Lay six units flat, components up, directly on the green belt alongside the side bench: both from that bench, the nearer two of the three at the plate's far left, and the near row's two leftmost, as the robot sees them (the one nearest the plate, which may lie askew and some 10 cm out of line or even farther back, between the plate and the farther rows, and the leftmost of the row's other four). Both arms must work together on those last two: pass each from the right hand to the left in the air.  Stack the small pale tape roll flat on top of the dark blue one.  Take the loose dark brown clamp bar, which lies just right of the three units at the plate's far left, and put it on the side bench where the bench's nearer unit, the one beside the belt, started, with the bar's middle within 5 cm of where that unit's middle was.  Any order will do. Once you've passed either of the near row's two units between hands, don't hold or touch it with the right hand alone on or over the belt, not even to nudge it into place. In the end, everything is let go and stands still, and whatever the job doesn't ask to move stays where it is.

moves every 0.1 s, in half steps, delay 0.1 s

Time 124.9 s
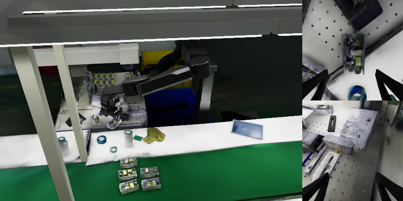C534 R464779701427558465457499590080e543750780 L432786612510598517586501448083e488699592

L502506498
hold
hold
hold
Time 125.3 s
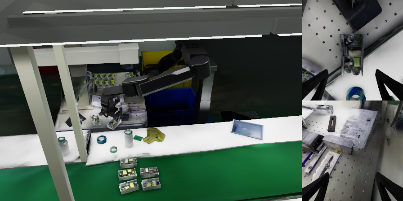C534 R464779701427558465457499590080e543750780 L433788611510598517586500449083e488700592

hold
L502510502
L503520506
L505530507
L505530513
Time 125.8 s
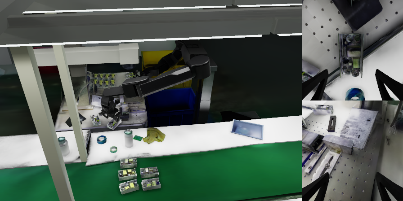C534 R464779701427558465457499590080e543750780 L434790611511598517586500449083e488702593

L503528516
L503526516
L503528512
L503530510
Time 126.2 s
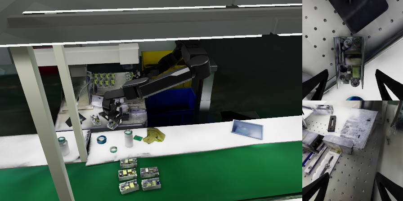C534 R464779701427558465457499590080e543750780 L435796612511598517586499449083e488706595

L501528510
L501524512
L499512508
L499504506
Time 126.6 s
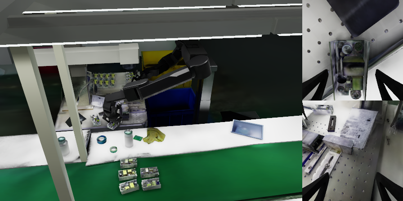C534 R464779701427558465457499590080e543750780 L435801613511598517586500449083e488709597

L498498504
L497498506
L497498506
L497498506
L498498504
hold
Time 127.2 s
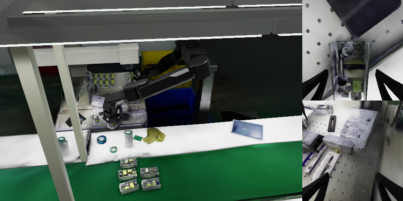C534 R464779701427558465457499590080e543750780 L435802613511598517586500449083e488710598

hold
hold
L498498502500500500460
L498498502500500500460
L498498500500500500460
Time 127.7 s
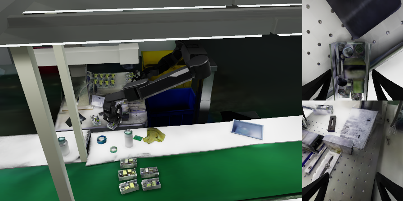C534 R464779701427558465457499590080e543750780 L435802614511598517586500449061e488710598

L500498498500500500460
L498498498500498500460
L500498500502500500460
L500500500502500500460
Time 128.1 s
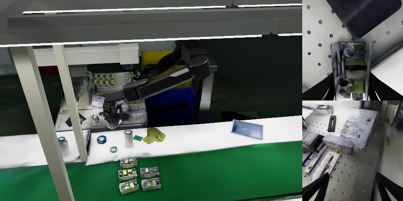C534 R464779701427558465457499590080e543750780 L435802614511598517586500449049e488710598

L500488498
L500478502
L500468502
L494456503
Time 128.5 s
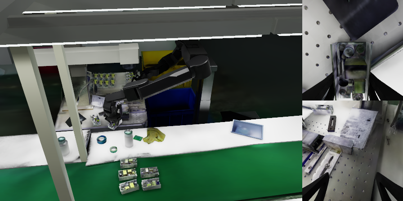C534 R464779701427558465457499590080e543750780 L436801614512598516586498449049e488709597

L490432503
L490416503
L499394492504492504490
L508380481502482504490
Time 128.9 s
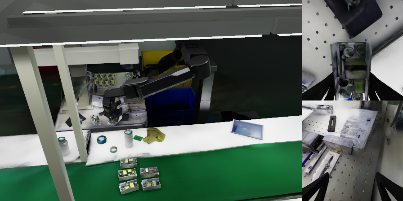C534 R464779701427558465457499590080e543750780 L436793613512598516586497449049e488704593

L524392458506468505490
L533412445506454505490
L546442438512446505490e581518365
L558470413504442500490e586480375
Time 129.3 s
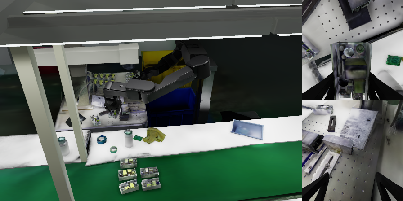C534 R464779701427558465457499590080e543750780 L440771606505598520597501475049e498700569

L569476384492436497490e596454374
L574476374486440497490
L568470414496448500490
L564470440500454504490
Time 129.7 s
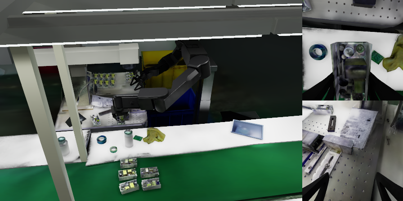C534 R464779701427558465457499590080e543750780 L452768584497598519597499524049e516696547

L565478444502452502490
L573486432502450500490
L575498425502448500490
L577506429502448500490
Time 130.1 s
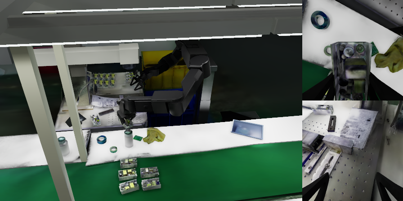C534 R464779701427558465457499590080e543750780 L460764572488598516583501555049e532693535

L577510433502446500490
L575512433502446500490e597498471
L577518431502448500490e591498476
L577522429504446500490
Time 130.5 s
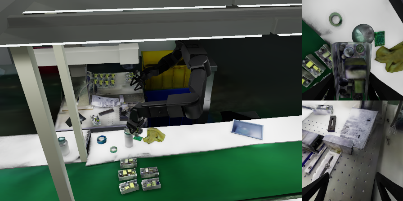C534 R464779701427558465457499590080e543750780 L475767553482598509549501587049e553691527

L577530427502444500490
L575536423500444500490
L572562434500452496490
L568582440500458496490
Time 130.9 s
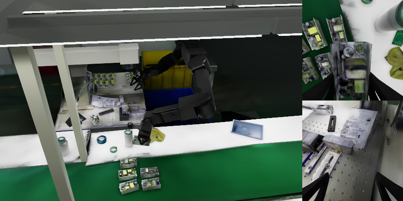C534 R464779701427558465457499590080e543750780 L487774536477597501509501600049e565690525

L548608464500474496490
L528620475498486496490
L511610489500494496490
L504596502
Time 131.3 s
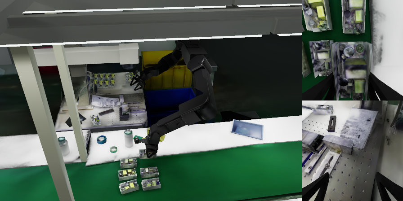C534 R464779701427558465457499590080e543750780 L495793530478598498492500600049e563694525

L505564494
L505544488e489532505
L503532492e496526504
L500528496
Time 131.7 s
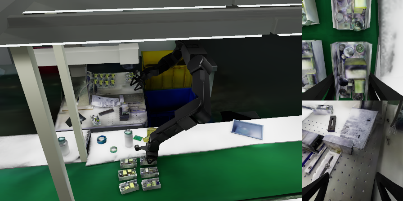C534 R464779701427558465457499590080e543750780 L496806530480598499492500600049e558701526

L496514500
L496504498
L498500496
hold
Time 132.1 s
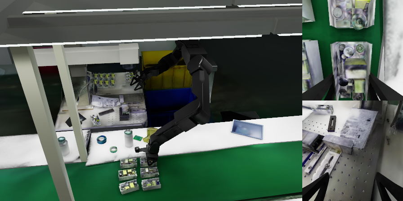C534 R464779701427558465457499590080e543750780 L496808530480598499492499600049e557703527

hold
hold
L498500500500500500526
L500502500500500500526
L500502500500500500524
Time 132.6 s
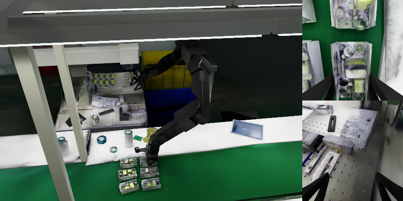C534 R464779701427558465457499590080e543750780 L496808530480598499492500600049e557703527

L502502500500500500506
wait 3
L500488502
L500476502
L497444506
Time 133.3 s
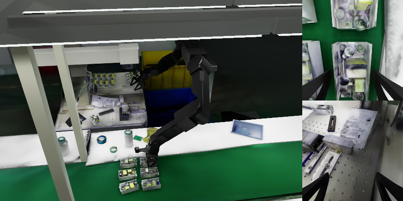C534 R464779701427558465457499590080e543750780 L496808529479598499492500600073e557703527

L495418512
L482402543501498508500
L475408578501494510500
L471430640507498509490
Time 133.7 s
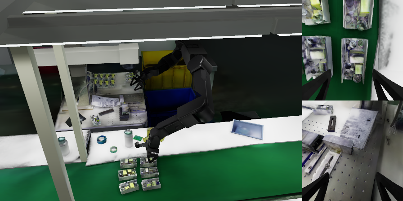C534 R464779701427558465457499590080e543750780 L497798529481598495487503599073e562697525

L468446668509498511490
L465460686511500511494
L466466692511500511500
L459466681511498513500e427576529
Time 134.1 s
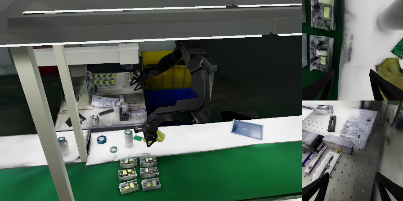C534 R464779701427558465457499590080e543750780 L492789555477597493476502597062e556701527

L454468676511498513500e414588542
L446478668509496511500
L445484662507498507500
L422478647505496511500
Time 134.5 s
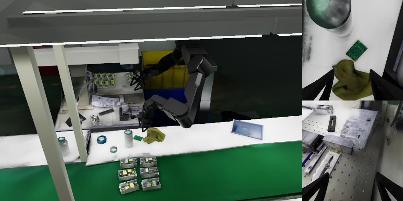C534 R464779701427558465457499590080e543750780 L483785586472596494469497595062e538716537

L409474636505494511500
L399484619501492508500
L390486606499488510500
L383488594499486510500e411518614
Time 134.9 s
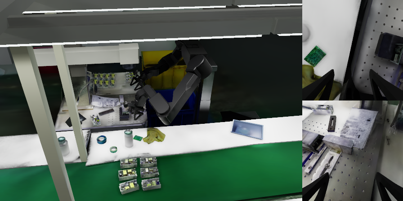C534 R464779701427558465457499590080e543750780 L470783610468595496466493594062e518726554

L379490591499486508500
L378492585499484506500
L374488585499484506500
L376492581497484506500
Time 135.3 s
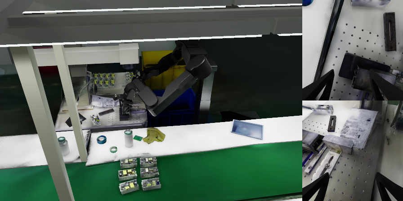C534 R464779701427558465457499590080e543750780 L446782633463593493459490591062e501729581

L376496577497484506500
L396516557497484506500
L416536534496484504500e488504611
L453550508496488498500
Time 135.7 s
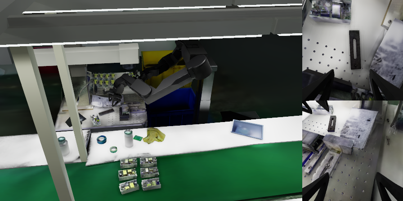C534 R464779701427558465457499590080e543750780 L427783650459591492456488589062e493728604

L483558490499490492500
L499542488499496494500
L501518486
L499498494
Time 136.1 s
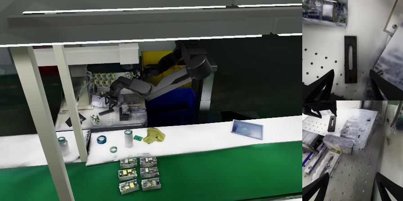C534 R464779701427558465457499590080e543750780 L420791651460591488452490587062e493729615

L498494498
L498494500
L498494500
L498496498
L496496498
L498496500
L498496502
L494508499
L492520499
L491532489
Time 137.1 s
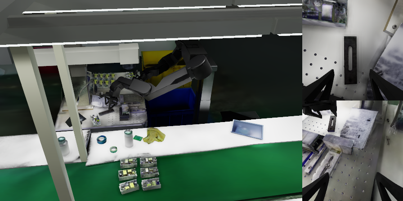C534 R464779701427558465457499590080e543750780 L419791651459591489452489587062e493729615

L493536491
L495540491
L497542492
L497542490
